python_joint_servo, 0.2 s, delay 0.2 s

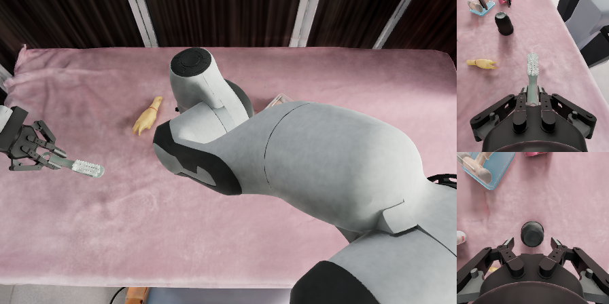R joints 9 30 17 -108 -13 137 83, 573 22 100, 0 0 -100, -100 8 0, 85. L joints 13 28 13 -107 -30 110 102, 531 395 125, -14 -49 -86, -96 27 1, 23. Camera 224 -40 862, 39 1 -92, -3 -100 -2
right.servo_j([0.163, 0.532, 0.293, -1.892, -0.221, 2.395, 1.446])
right.gripper.move(0.085)
left.servo_j([0.222, 0.488, 0.219, -1.866, -0.528, 1.916, 1.783])
left.gripper.move(0.023)

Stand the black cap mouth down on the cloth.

right.servo_j([0.195, 0.642, 0.262, -1.863, -0.253, 2.475, 1.473])
left.gripper.move(0.000)
